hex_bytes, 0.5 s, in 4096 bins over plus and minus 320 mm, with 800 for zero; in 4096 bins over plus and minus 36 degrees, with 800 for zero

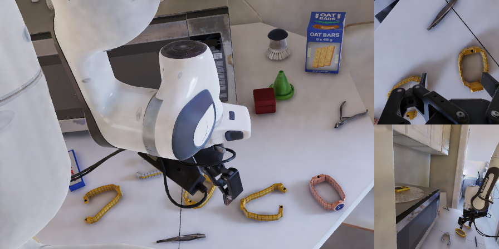R -48 647 517, 1 100 2, -70 -1 71, 88. Camera 691, -10 66 74, 99 15 0

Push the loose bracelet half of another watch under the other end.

62066A86D7F47F9F2E006
